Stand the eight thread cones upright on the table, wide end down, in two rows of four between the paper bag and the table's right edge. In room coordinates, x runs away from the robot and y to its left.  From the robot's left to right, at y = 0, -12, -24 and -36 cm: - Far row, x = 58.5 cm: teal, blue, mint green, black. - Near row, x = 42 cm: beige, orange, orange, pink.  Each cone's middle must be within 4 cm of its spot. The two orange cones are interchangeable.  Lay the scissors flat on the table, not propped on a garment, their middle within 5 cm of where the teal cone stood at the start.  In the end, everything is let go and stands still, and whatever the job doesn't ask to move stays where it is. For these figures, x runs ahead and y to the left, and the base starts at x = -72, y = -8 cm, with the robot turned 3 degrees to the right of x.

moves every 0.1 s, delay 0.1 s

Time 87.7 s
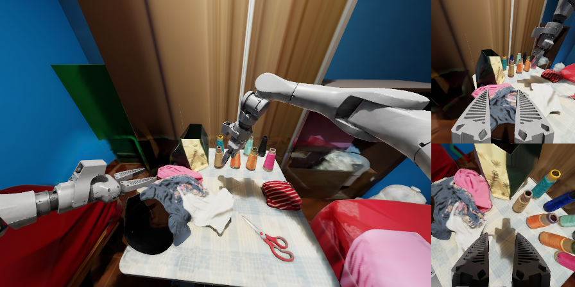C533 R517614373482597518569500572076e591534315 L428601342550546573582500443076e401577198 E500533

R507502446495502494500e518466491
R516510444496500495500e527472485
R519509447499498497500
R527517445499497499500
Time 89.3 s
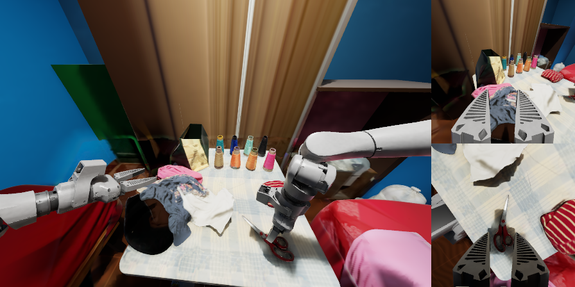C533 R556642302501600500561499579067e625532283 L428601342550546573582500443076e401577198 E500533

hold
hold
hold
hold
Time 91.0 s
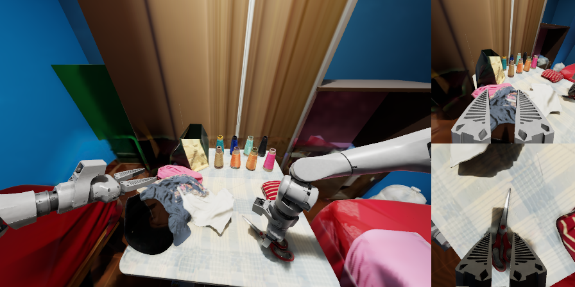C533 R556662302501600501562499578056e623540286 L428601342550546573582500443076e401577198 E500533

R501502497499500500495
R501501497499500500495
R500501496499500500495
R500501496499499500495
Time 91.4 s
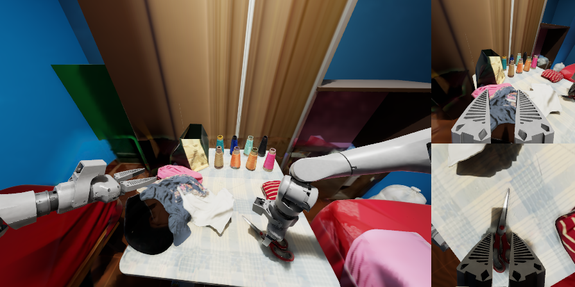C533 R556663303501600501562499578048e623540286 L428601342550546573582500443076e401577198 E500533

R500501496499500500495
R500501498500500500495
R500500499500500500495
R500500500500500500495
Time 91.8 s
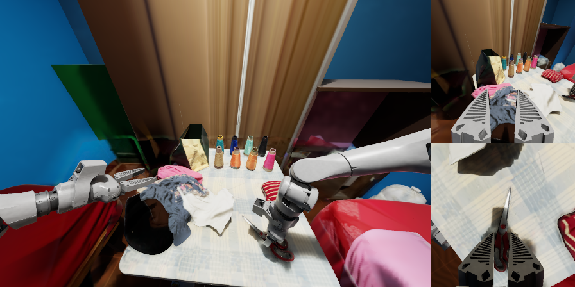C533 R556663302501600500562499579040e623540286 L428601342550546573582500443076e401577198 E500533

R500500501500500500495
R500500501500500500495
R500500501500500500495
R500500501500500500495
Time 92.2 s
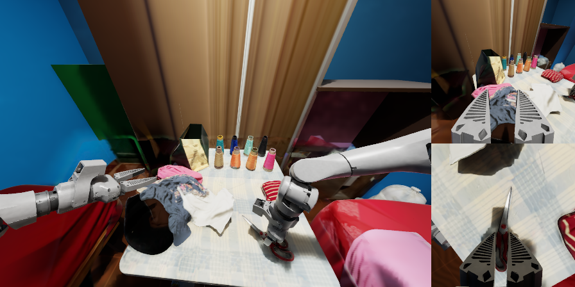C533 R556663302501600500562499579033e623540286 L428601342550546573582500443076e401577198 E500533

R500500501500500500495
R500500501500500500495
R500500501500500500495
R500491501500500500508
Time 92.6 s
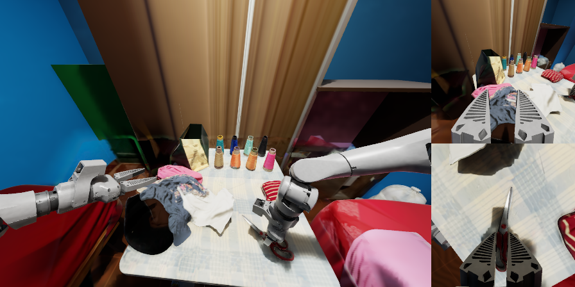C533 R556663302501600500562499579031e623540286 L428601342550546573582500443076e401577198 E500533

R500482501
R500476502
R499475504
R499484505
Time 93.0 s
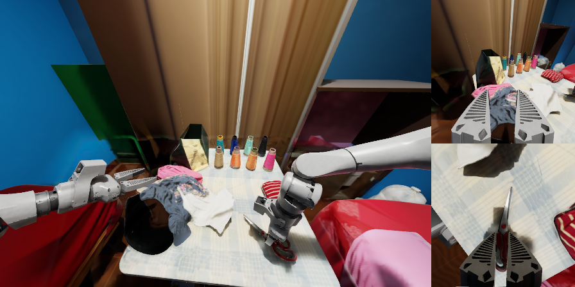C533 R556657300501600499562500578031e624538285 L428601342550546573582500443076e401577198 E500533

R499493506
R500497504
R500497504
R499498504
R499498503
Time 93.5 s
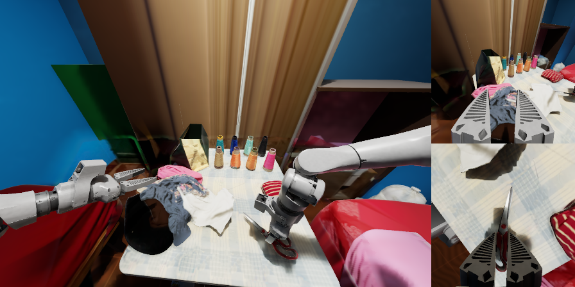C533 R556655301501600499562500578031e624536285 L428601342550546573582500443076e401577198 E500533

R499498502
R500499502
hold
hold
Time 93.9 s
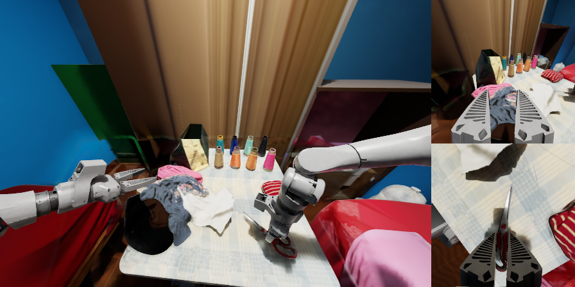C533 R556654302501600500562499579031e624536286 L428601342550546573582500443076e401577198 E500533

hold
R498496509
R495492518500499500500
R495486536500498501500
R496483549
R498482561
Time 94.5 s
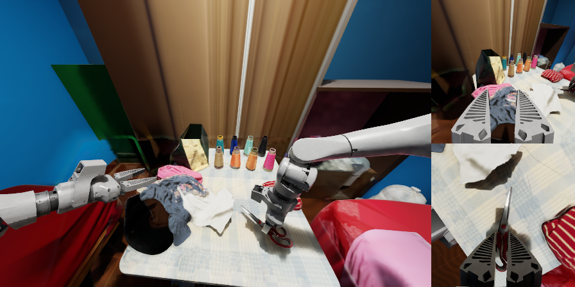C533 R554650311500600500561501579031e621533290 L428601342550546573582500443076e401577198 E500533

R498482564501499499500
R488488559501496499500
R477495552500493499500
R469502550500494500500
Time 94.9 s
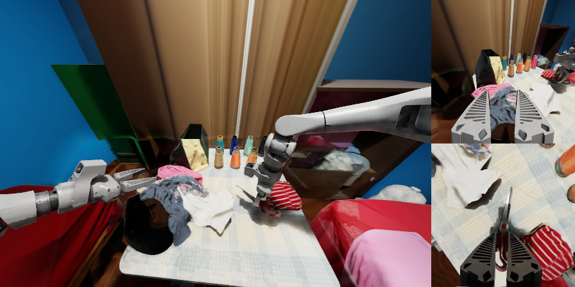C533 R550643336499600501558499581031e611529302 L428601342550546573582500443076e401577198 E500533

R467505552500495501500e454497533
R466506553500495501500e452497530
R464503557501495501500
R458506553501494501500
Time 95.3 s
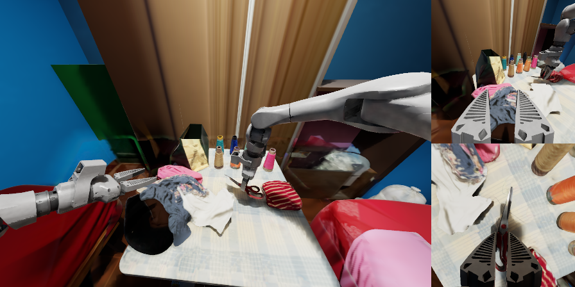C533 R537644358498600502552500585031e593528314 L428601342550546573582500443076e401577198 E500533

R452510546500492501500
R447518533499489499500
R448524522499487497500
R457529510499488498500
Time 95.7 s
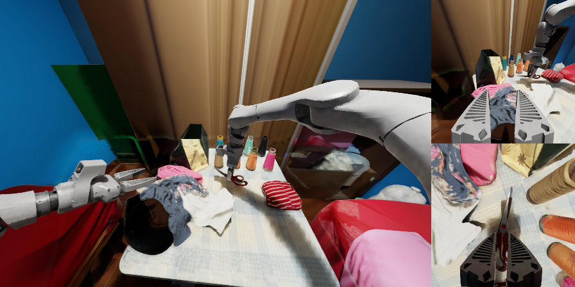C533 R520647376498600502542499591031e570533321 L428601342550546573582500443076e401577198 E500533

R468531504499491498500
R483529499499495498500
R489525497499497499500
R497519498
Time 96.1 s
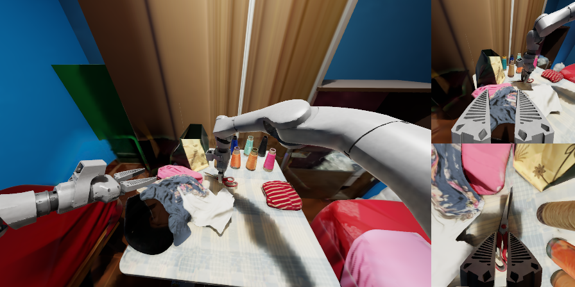C533 R509657378500600501533499594031e553542320 L428601342550546573582500443076e401577198 E500533

R499515498
R501511498
R502510498
R502507499
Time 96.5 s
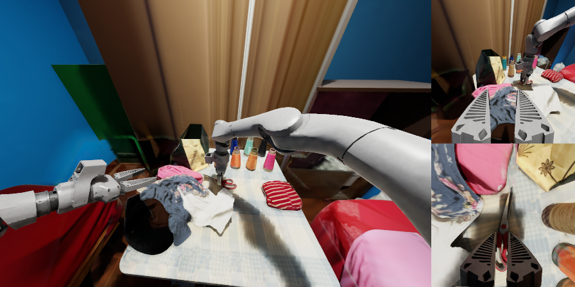C533 R508661378500600501532499595031e551546319 L428601342550546573582500443076e401577198 E500533

R502505499
R503503499
R503503499
R503503499
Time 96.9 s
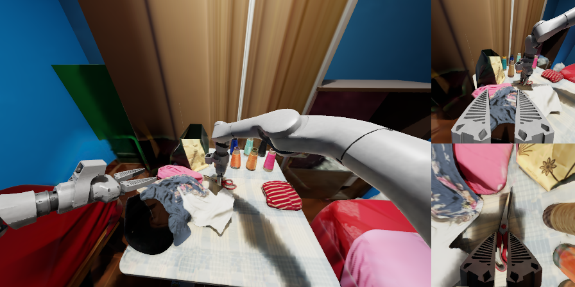C533 R507662378500600500532500595031e550546318 L428601342550546573582500443076e401577198 E500533

R503503499
R502502499
hold
hold
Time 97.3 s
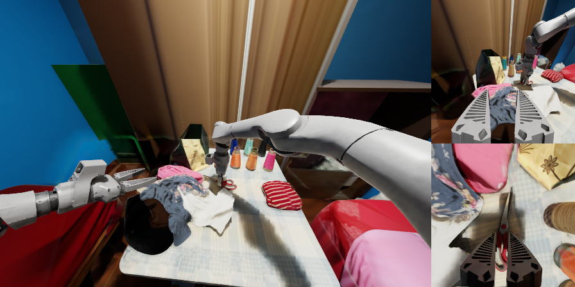C533 R508662378500600500532500595031e551547318 L428601342550546573582500443076e401577198 E500533

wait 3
R500500500500500500524
R500500500500500500524
R500500500500500500515
hold
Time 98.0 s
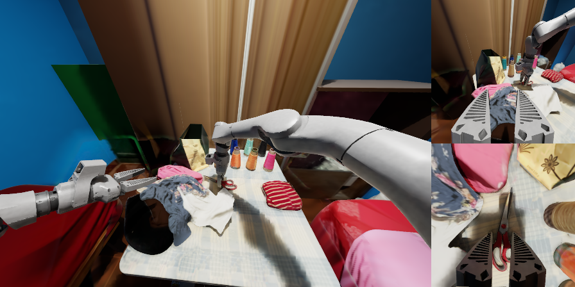C533 R508663378500600500532500595053e551547318 L428601342550546573582500443076e401577198 E500533

hold
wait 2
R501490502
R502479504
R511459502
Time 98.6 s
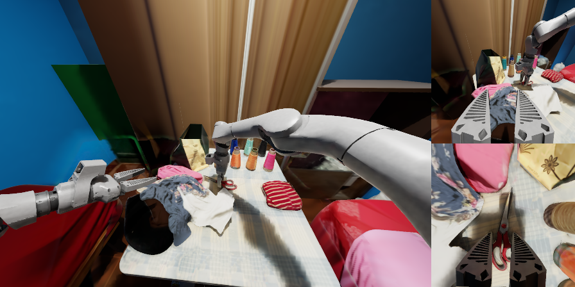C533 R508661378501600500531499595054e552544319 L428601342550546573582500443076e401577198 E500533

R520446497
R524447491
R525455485
R520469478
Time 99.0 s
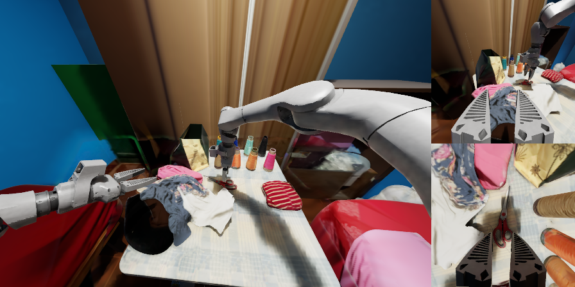C533 R516645374501600500531500595054e563530321 L428601342550546573582500443076e401577198 E500533

R516478475
R513482476
R512482479
R505487489
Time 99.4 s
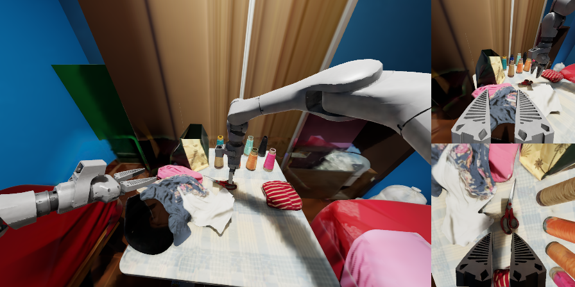C533 R523638365501600500531499595054e576522320 L428601342550546573582500443076e401577198 E500533

R500493497
R497495500
R497495500
R497496500
R497496500
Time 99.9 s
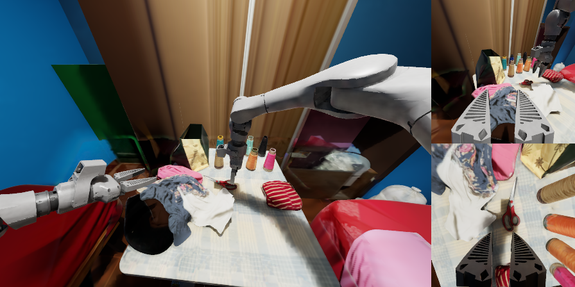C533 R525636363501600500532499595054e579521319 L428601342550546573582500443076e401577198 E500533

R498497500
R499498500
hold
hold
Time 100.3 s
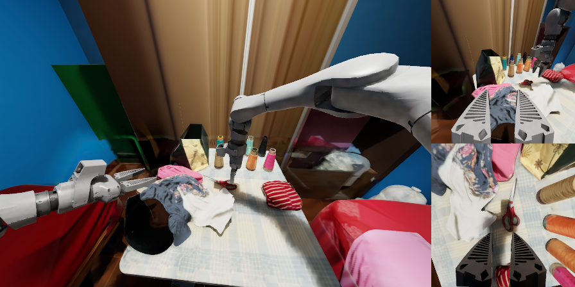C533 R524635363501600500532499595054e579520319 L428601342550546573582500443076e401577198 E500533

hold
hold
hold
hold
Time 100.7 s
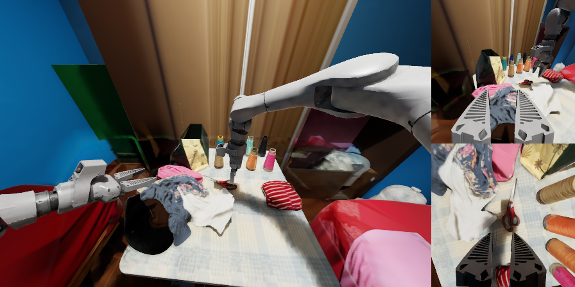C533 R524635363501600500532499595054e579520319 L428601342550546573582500443076e401577198 E500533

hold
hold
hold
hold
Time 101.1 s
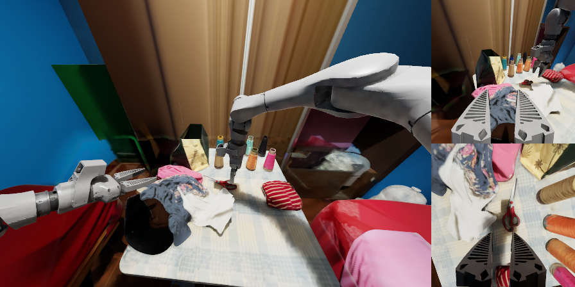C533 R524635363501600500532499595054e579520319 L428601342550546573582500443076e401577198 E500533

hold
hold
hold
hold
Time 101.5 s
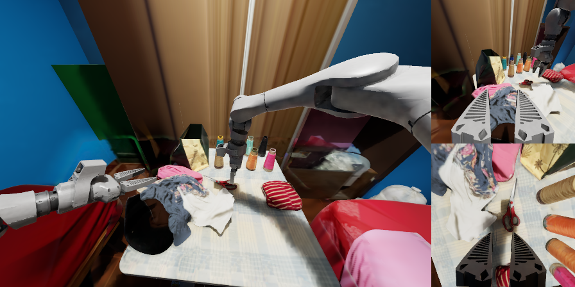C533 R524635363501600500532499595054e579520319 L428601342550546573582500443076e401577198 E500533

done
